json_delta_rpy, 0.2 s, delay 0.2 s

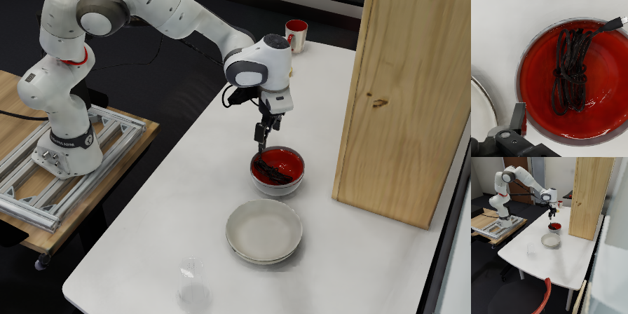R 542 235 196, 0 0 -100, 6 100 0, 87. Camera 1025 -983 1406, -31 64 -70, 90 44 0

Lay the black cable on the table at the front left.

{"arm": {"position": {"x": 3.1, "y": 1.7, "z": -5.3}, "rotation": {"roll": 0.1, "pitch": 0.1, "yaw": 0.2}}}
